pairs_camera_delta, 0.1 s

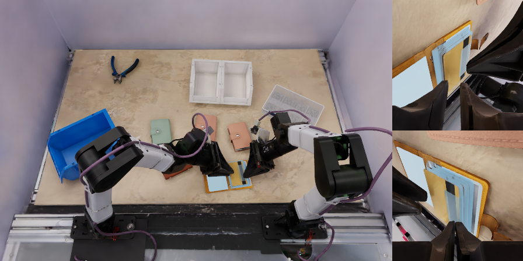R 174 147 979, -66 44 61, 74 26 62, 0. L 108 137 975, 80 17 57, 58 -47 -67, 15. Camera 959, 0 -48 -88

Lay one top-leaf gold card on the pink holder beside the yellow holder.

R: position x=+0 y=-2 z=+1 rotation rx=+0.7 ry=+0.3 rz=-0.6 | L: position x=-3 y=+3 z=+2 rotation rx=-0.4 ry=-0.5 rz=+0.3 grip=+1
